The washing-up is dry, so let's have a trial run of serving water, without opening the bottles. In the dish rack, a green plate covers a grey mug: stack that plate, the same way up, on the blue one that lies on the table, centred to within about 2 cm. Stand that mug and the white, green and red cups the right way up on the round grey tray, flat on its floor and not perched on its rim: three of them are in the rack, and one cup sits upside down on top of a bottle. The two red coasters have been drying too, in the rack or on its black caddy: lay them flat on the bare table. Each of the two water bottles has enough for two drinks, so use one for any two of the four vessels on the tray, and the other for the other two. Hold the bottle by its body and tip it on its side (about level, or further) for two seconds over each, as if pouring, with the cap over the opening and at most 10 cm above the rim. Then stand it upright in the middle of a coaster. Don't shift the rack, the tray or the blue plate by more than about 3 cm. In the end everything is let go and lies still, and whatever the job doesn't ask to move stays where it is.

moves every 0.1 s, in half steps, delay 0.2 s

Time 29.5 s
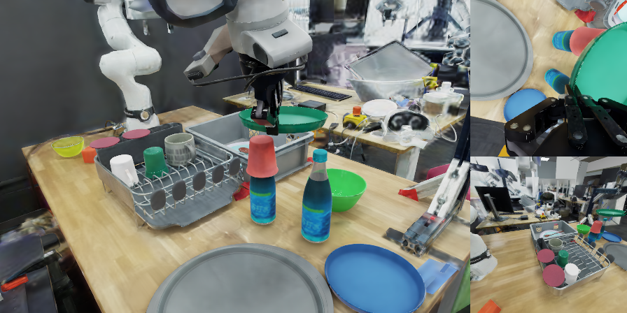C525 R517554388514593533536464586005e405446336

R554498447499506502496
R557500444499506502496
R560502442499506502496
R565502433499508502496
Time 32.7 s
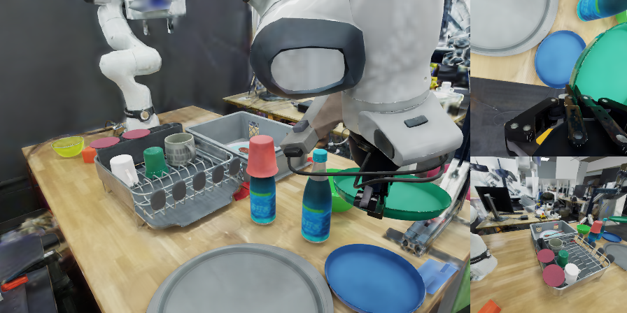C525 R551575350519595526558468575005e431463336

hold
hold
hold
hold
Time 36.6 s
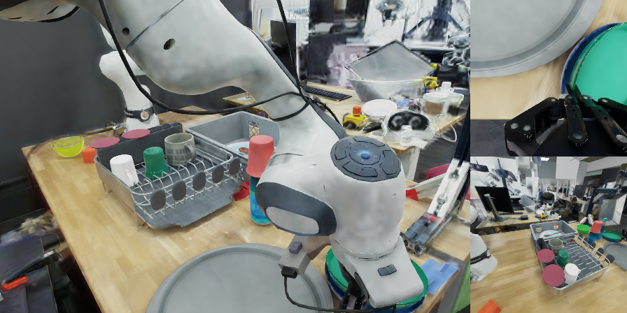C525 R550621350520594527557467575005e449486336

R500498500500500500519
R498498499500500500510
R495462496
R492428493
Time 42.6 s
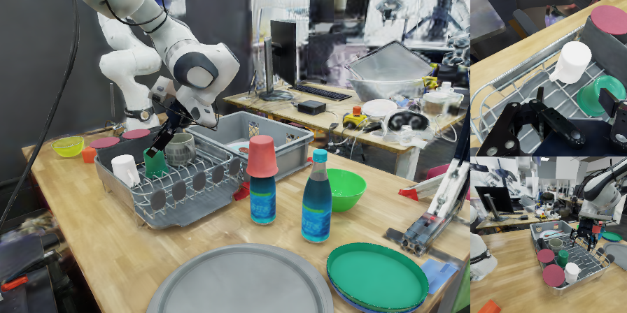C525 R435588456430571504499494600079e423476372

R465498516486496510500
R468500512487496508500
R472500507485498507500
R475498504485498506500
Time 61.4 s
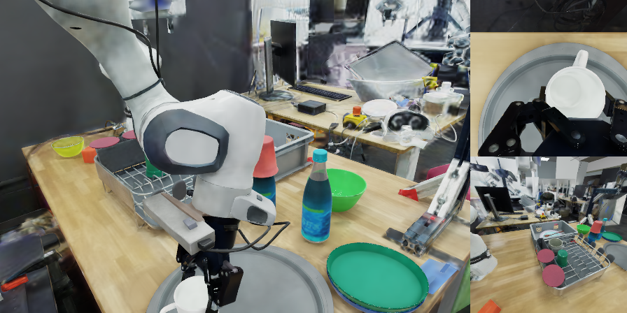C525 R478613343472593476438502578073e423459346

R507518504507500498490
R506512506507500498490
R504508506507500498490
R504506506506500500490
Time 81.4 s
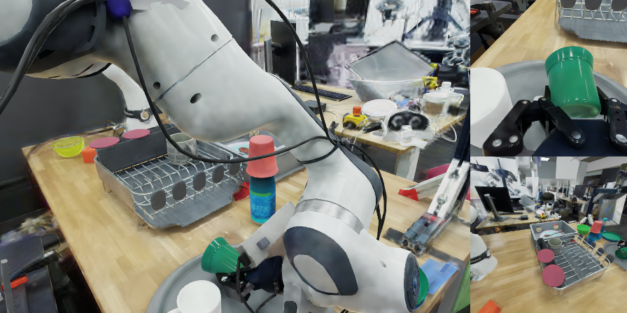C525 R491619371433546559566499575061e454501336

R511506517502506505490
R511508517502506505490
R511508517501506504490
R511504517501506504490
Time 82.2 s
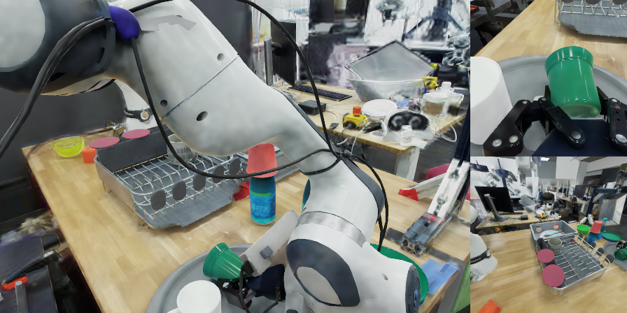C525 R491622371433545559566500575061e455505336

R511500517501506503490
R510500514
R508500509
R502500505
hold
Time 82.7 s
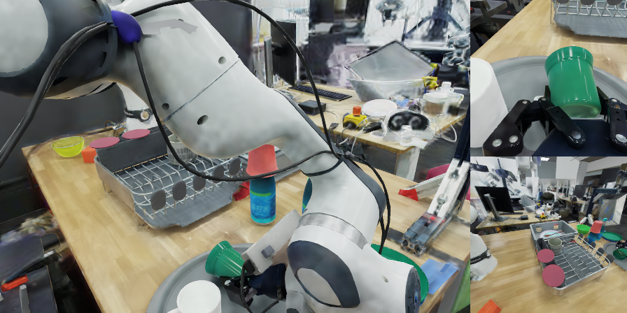C525 R492622373434544561568500574061e455506336

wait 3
R498502499
R498506499
R498506499
R498508499
R499508497498500499527
R499508497498500499527
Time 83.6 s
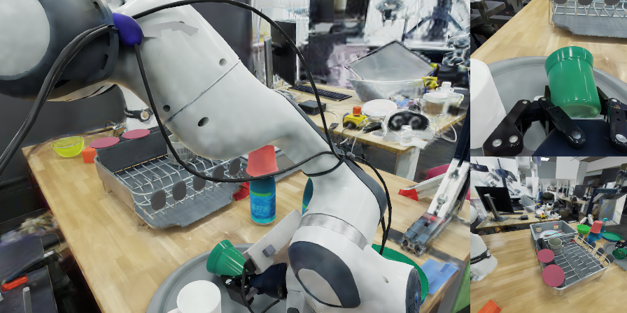C525 R492622373434544561568500573061e455506336

R499508497498500499527
R501506496498500499520
R503504499491500490511
R503500499483500482500
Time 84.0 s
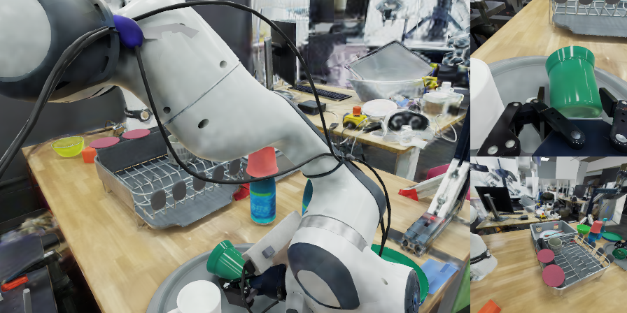C525 R492623373434543561568500573086e455506337

R500496500474498472500
R491486501466498465500
R483478500463498460500
R476472496461498459500
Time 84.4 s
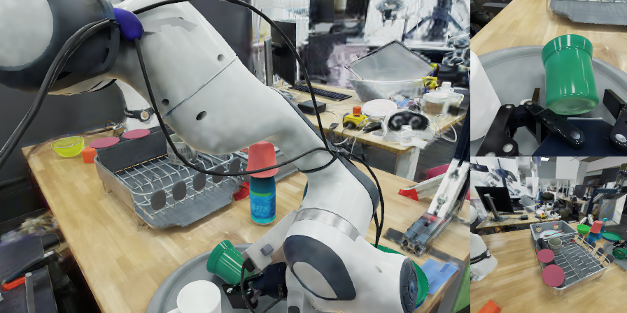C525 R495626373438553558568500573088e454504339

R469470492463498460500
R465472486463500460500
R463474483463500460500
R463474483463500460500
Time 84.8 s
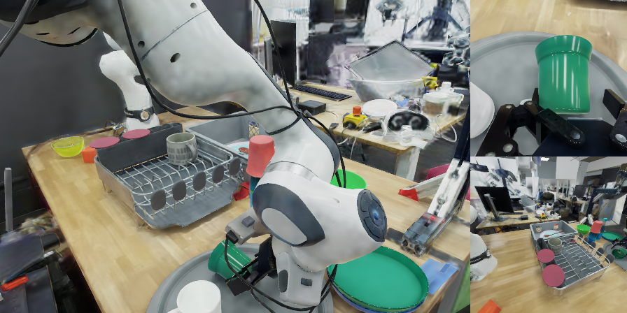C525 R496626375453576544568500574088e445489350

R463474483462500462500
R465472484462498462500
R466474482462498462500
R467474480460496461500
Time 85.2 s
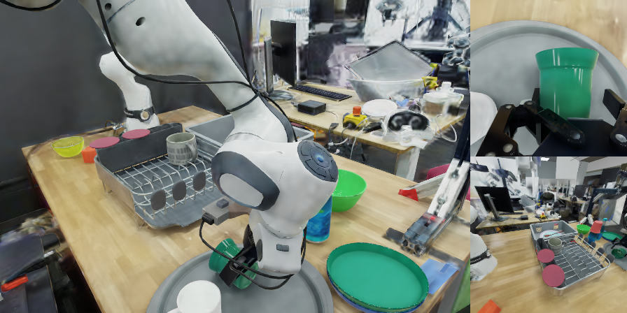C525 R496626376470591529569500573088e436479358

R467474478460496461500
R469474479460496461500
R471474480473496474500
R472476478484494486500
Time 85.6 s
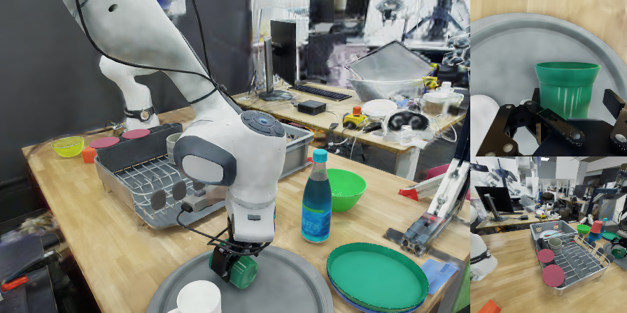C525 R495625376490599511569499572088e426473365

R479478474492494493500
R487478470495496496500
R486478472
R484480480496494499500
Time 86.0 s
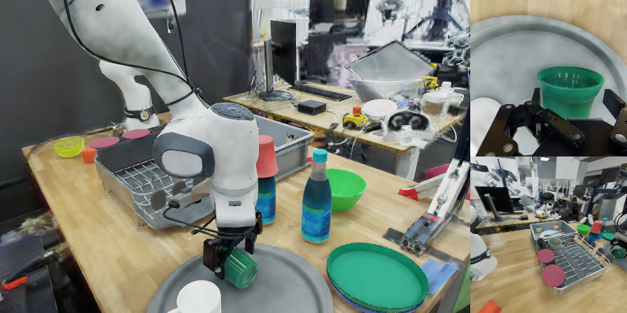C525 R494625376495600505569500572088e422472369

R483482488
R486486493
R491492497
R496498499
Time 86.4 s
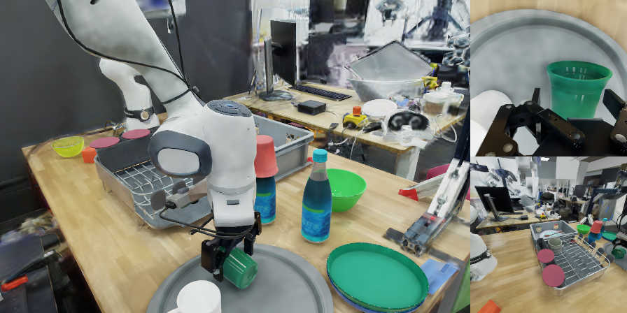C525 R492623373496600503568500574088e421470368

hold
R504506501
R504506501
R504506499
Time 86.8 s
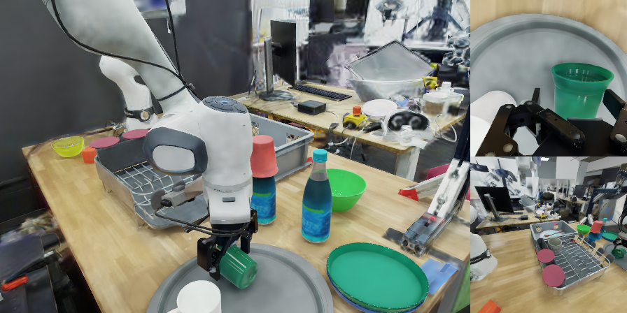C525 R491622373496600503567500574088e420468367

R504506499
R504506499
R504506499
R504506499
R504506499
R506504502
R506502502
R505500504
hold
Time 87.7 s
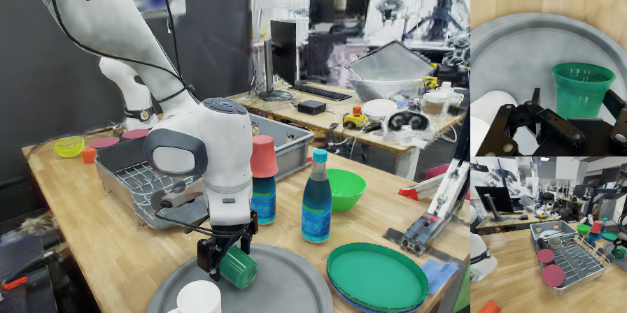C525 R491622373496600503567501574088e420469367

hold
hold
hold
hold
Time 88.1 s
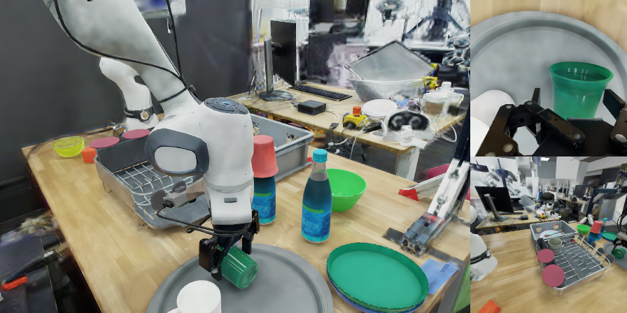C525 R492622374496600503567500574088e420470368

R500504500494502494500
R504506499488502485500
R506512500479502476500
R504516499470502471500
R501518496467504467500
R504518495467504467500
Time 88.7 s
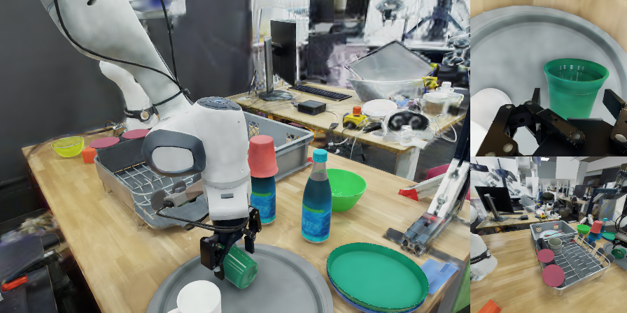C525 R494623374506600495569500573088e416472373

R503516491474502472500
R507512486478502478500
R506508481486500487500
R507502479492500493500
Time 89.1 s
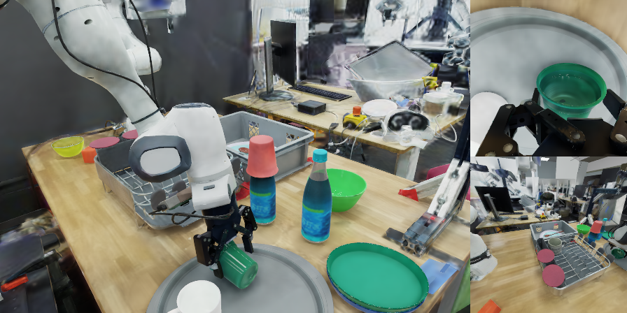C525 R494625376518597482570500572088e409477383

R506498483497500497460
R503494486499500497460
R501494490500500500460
R496496492500500500460
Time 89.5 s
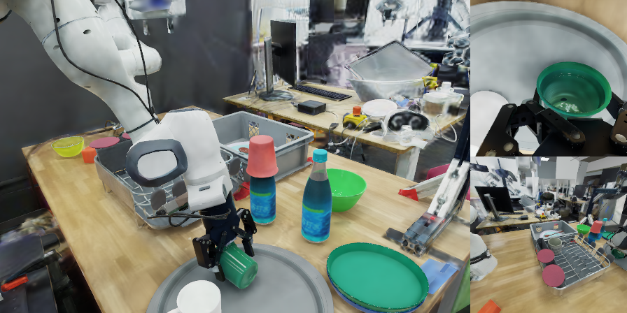C525 R495626375523595478570500572076e405481387

R496496494500500500460
R493496496500500500460
R493496496500500500460
R493496496500500500460
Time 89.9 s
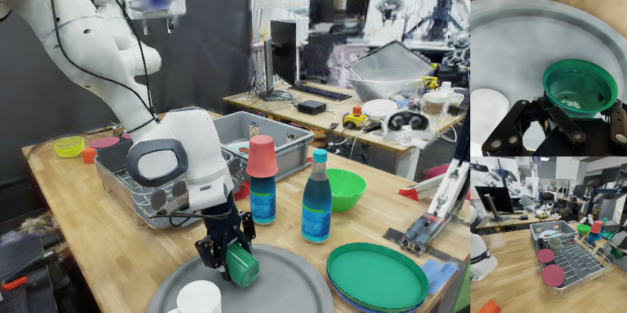C525 R496625374523595477570500572063e405481387

R494484494
R494472494
R492446493
R487424495
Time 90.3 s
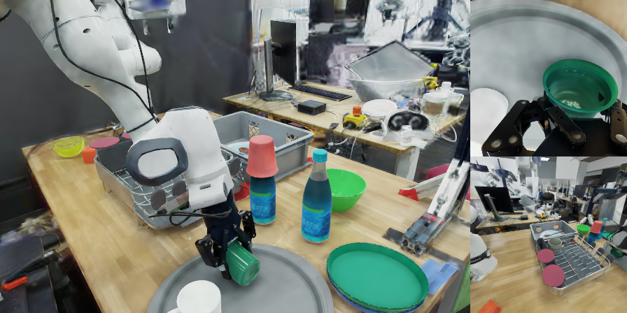C525 R496625375524594477570500572063e404480388

R478438497502502505490
R470458500504502508490
R469482498505502510490
R470494494503502510490
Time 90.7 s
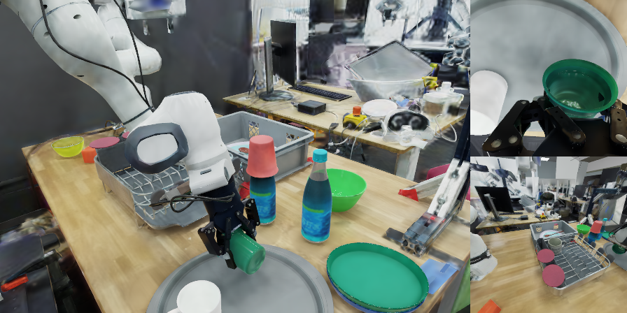C525 R499616375527593476569498572063e400477387

R475498493503502510490
R477498494503502510490
R482496498504500508490
R489494501502500505490
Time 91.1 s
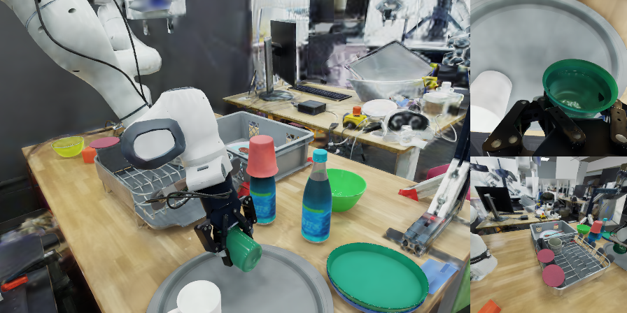C525 R497615374526594476570499572063e399476386

R496496501
hold
hold
R503502499
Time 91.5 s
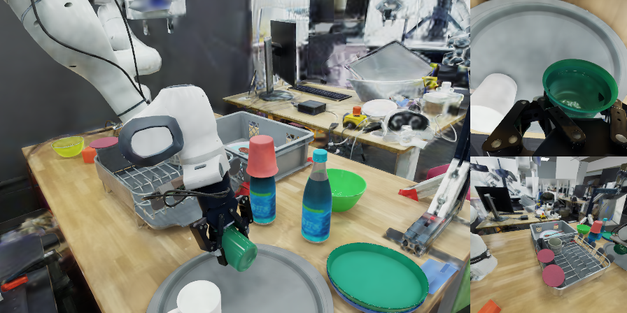C525 R495615374523595477570500571063e399473385

R503502499
R503502499
R503502499
R503502499
R503502499
R502502501
R502502501
R502502501
R502502501
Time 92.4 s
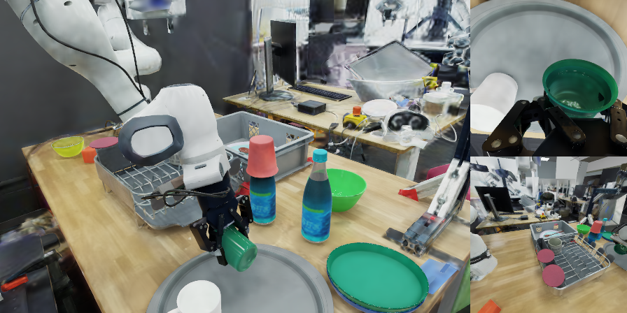C525 R495614374523595477570500572063e401473384

R502502501
R502502501
R502502501
R502502501
R506502502511502506490
R510502501521504513490
R516498503535508522490
R518488508545512528490
R520478515553514531490
R520472522555514531490
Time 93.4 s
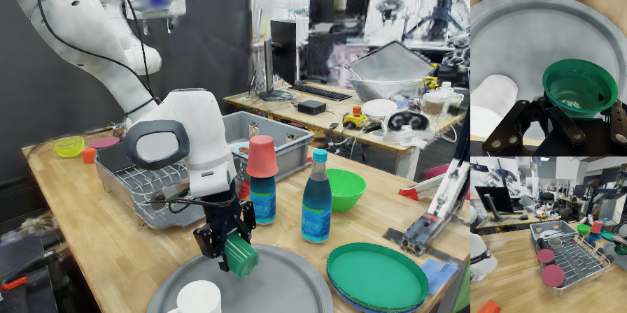C525 R496617372516597483571501571063e406472380

R517474525555512531490
R514478526553512531490
R512484527551512530490
R512488525551512530490
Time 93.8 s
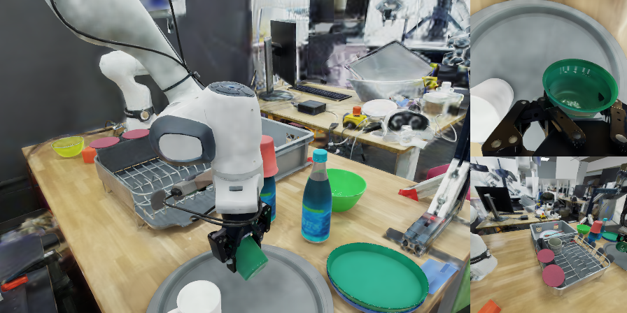C525 R499615371499600506576497565063e419467365

R514492526549512530490
R518494523549514530490
R521500520547514529490
R523506520547514531490
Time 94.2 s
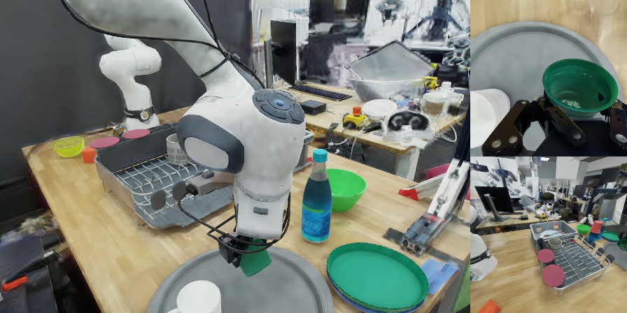C525 R501612372484594531580494560063e427467355

R525510519547512531490
R527512520547512531490
R527514520546514533490
R527512520546514533490
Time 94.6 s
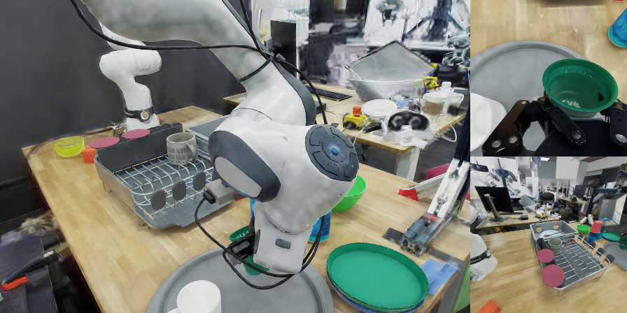C525 R503609372473581553584493554063e436472347

R529512520546514533490
R531512521548512533490
R529528520541512529490
R526542517534510524490
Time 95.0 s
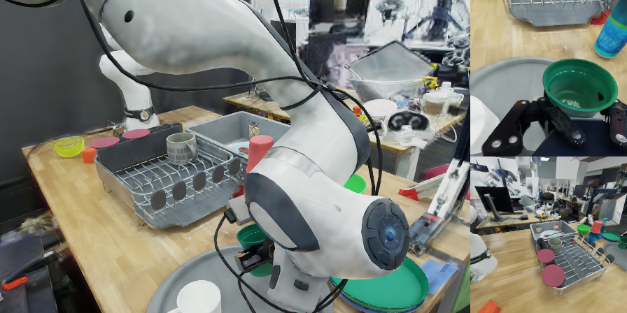C525 R505609372465561571588495547063e445482338

R521550520526508522490
R516540522518506517490
R513536524509504511490
R511528523504504508490
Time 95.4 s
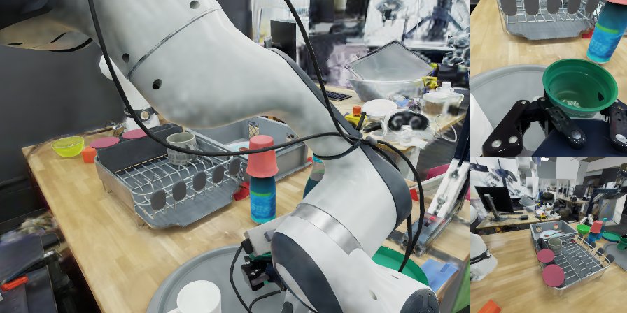C525 R507612372463545581590496543063e452493331

R509524522502502507490
R508524520502504507490
R506526519502504507490
R505530516502504507490
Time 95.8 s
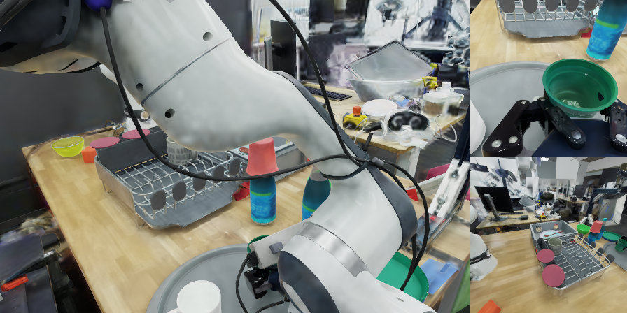C525 R508616373462543582590496544063e454498330

R503524516502504507490
R503520516502506507490
R505514516502506507490
R505510516502506507490
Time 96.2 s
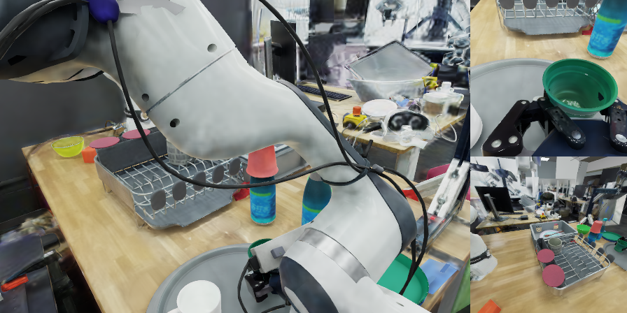C525 R508618373462543582590496544063e455501330

R505510516502506507490
R505510516502506507490
R502510513502504507490
R501506509
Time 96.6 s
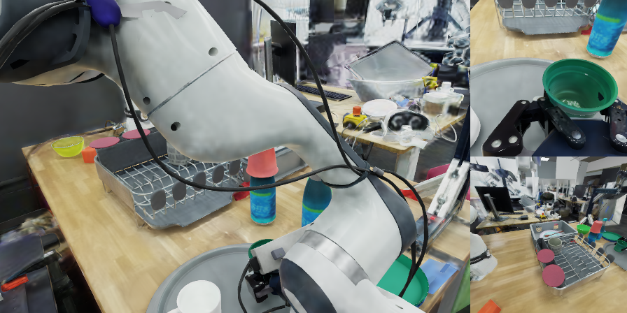C525 R508619373462542582590496543063e455501330

R501502504
hold
hold
hold
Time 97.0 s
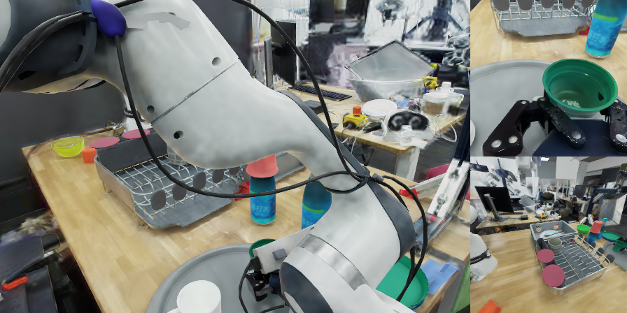C525 R509619375462540583591499542063e455503330

hold
R501504498
R499508497
R499510497
R499512497
R499512497498500499525
R499512496498500499525
R499512496498500499525
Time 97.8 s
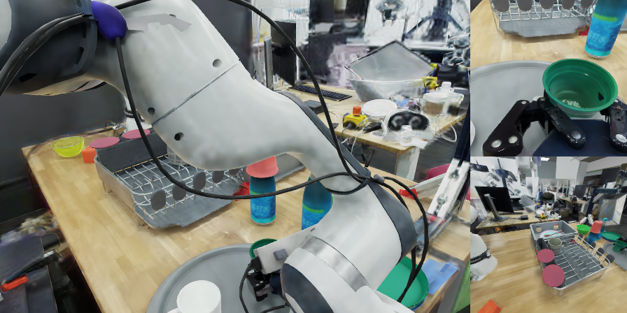C525 R509619375462540583591499542063e455503330

R501510496498500499518
R514480473499500497510
R523450451
R522420448501508509500
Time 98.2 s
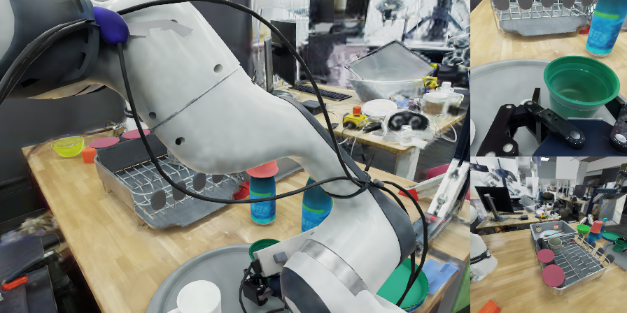C525 R509621374462540584591499542088e456504330

R512396451503514522500
R493400483504520533500
R478414514505524540500
R464430538506526544500
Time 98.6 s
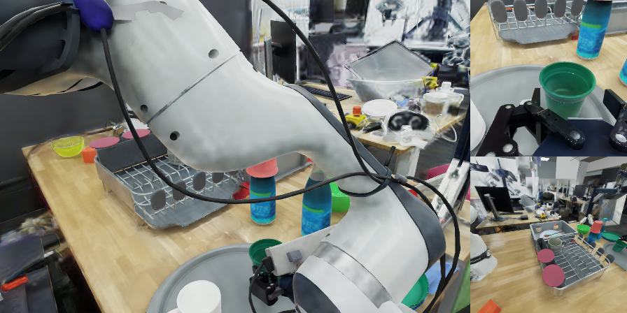C525 R513612368465536586593503537088e455502326

R457438551507528547500
R454440554509530548500
R455436552509532548500
R455432550507532547500
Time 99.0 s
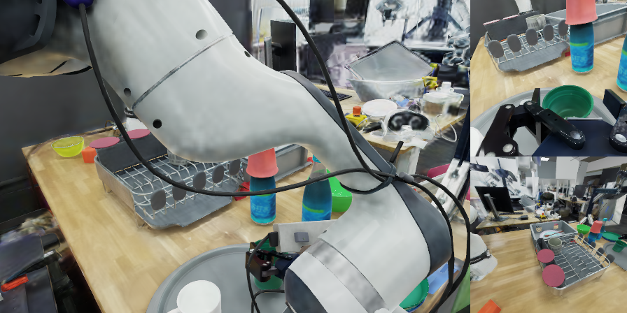C525 R512604372470526592594523525088e454497325

R456430548507532547500
R457432546507530549500
R456434548507528549500
R458440549506526551500
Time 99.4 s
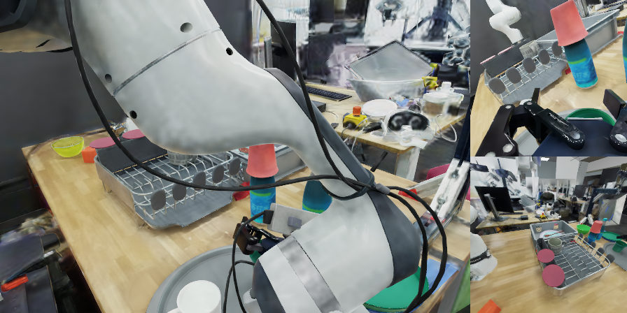C525 R509597380479514597589544512088e452492325

R460444550506526551500
R462448548505524553500
R465454547505522553500
R467458546505518553500
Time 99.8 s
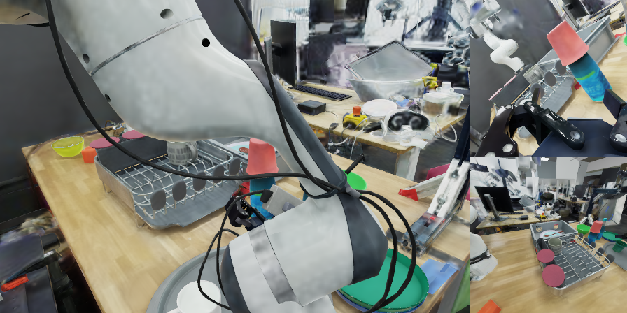C525 R506589387489504599576565505088e450486326

R469462547505518553500
R472464545505516553500
R472466545506516555500
R472470543506516555500
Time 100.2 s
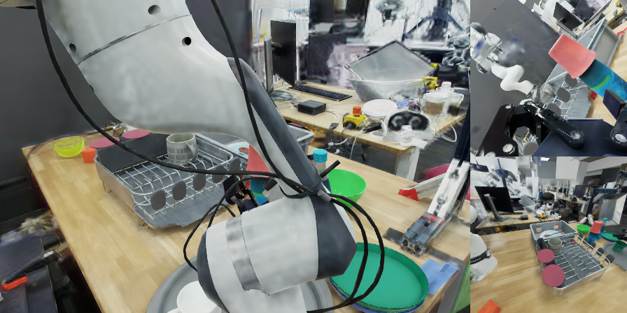C525 R504584394498496600556582505088e448483327

R471472541507516553500
R473474535505518553500
R474476531505518553500
R474480527505520553500
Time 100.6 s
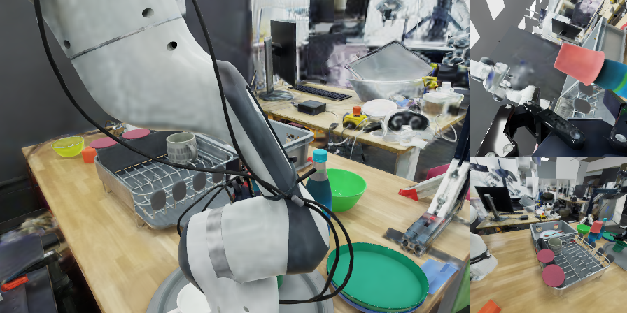C525 R504579401509487599529595510088e446480328

R473482524506520551500
R473486518506522551500
R474488514506524551500
R476490509506524551500
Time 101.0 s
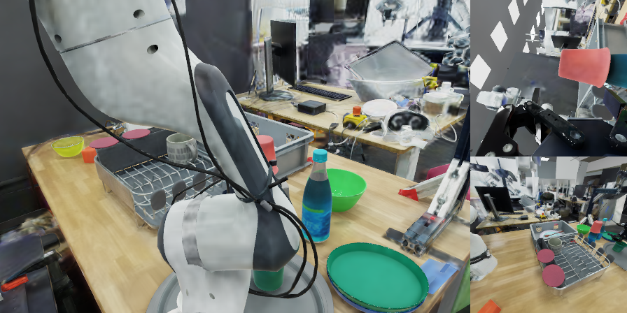C525 R504576406522483596505599516088e444477329

R475492506506524551500
R473496504508522549500
R472498503510520550500
R471504505513518549500
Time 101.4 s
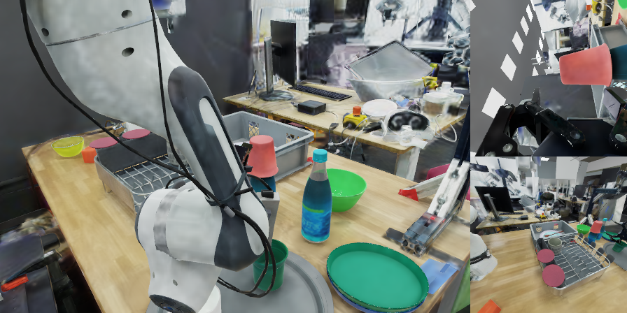C525 R504575408537482591486596525088e443475330

R473508505517516548500
R473514505520512547500
R475518506522510546500
R477524505527508545500
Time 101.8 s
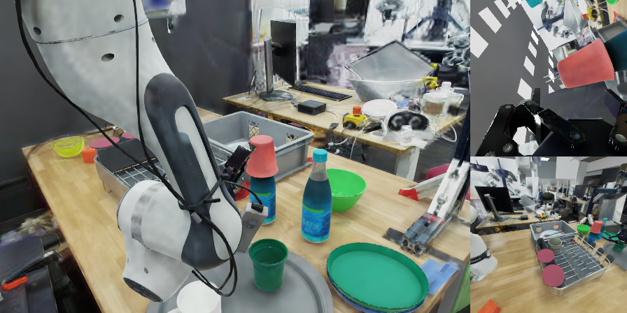C525 R504575410550481585467586538088e442474329

R477528505529508544500
R477532505533506541500
R477532505535506540500
R478532507535508540500
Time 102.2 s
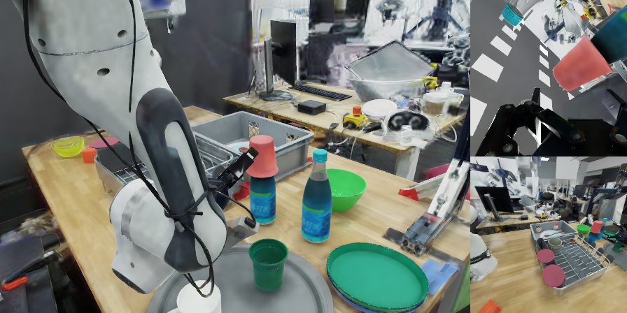C525 R504577412558480579449567554088e444477328

R482532509535508540500
R483530511535506540500
R485530512538506538500
R486530510534506537500
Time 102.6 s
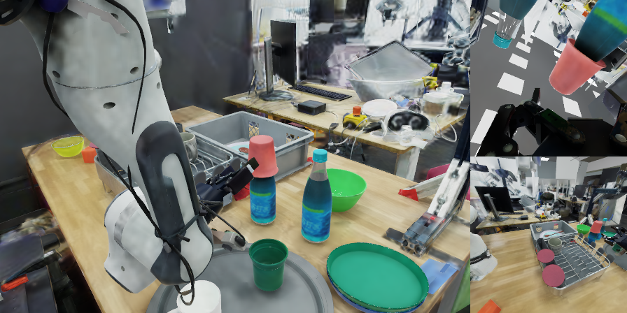C525 R504580412565477573441546567088e447482327

R486530510531506534500
R484526509524504527500
R482524511523504527500e517542462
R482526511523504527500e519548451
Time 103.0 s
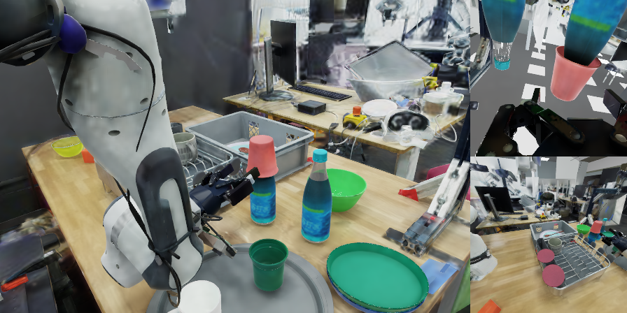C525 R504583414572476565438518576088e451489323

R482526509521504526500
R482528509512500519500
R480524510504498514500e506522477
R476518513497496508500e502510488
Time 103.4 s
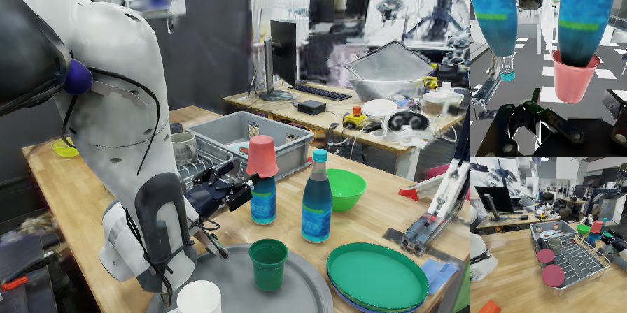C525 R505584414577476559439502579088e453494319

R475514517494494504500
R473514516492492504500
R471514517490492503500
R474510514491492501500
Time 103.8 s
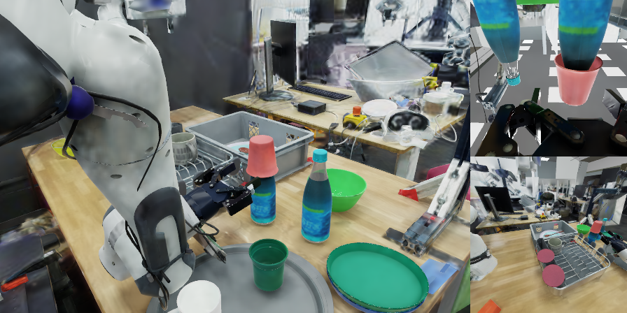C525 R505586413579476557441497580088e454497316

R478506509494494500500
R483500507494496498500
R489498502494496498500
R494496500
